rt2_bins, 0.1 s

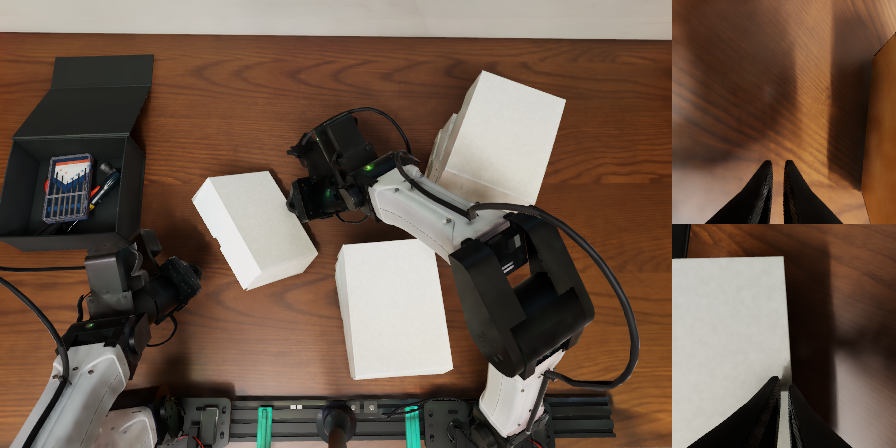R 349 65 62, 6 62 -78, 42 -73 -55, 3. L 232 229 41, 54 -26 -80, 43 -73 53, 5. Camera 66 13 790, 33 -3 -94, 1 -100 3

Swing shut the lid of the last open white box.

0 124 132 125 127 130 128 246 131 124 128 128 128 128 243
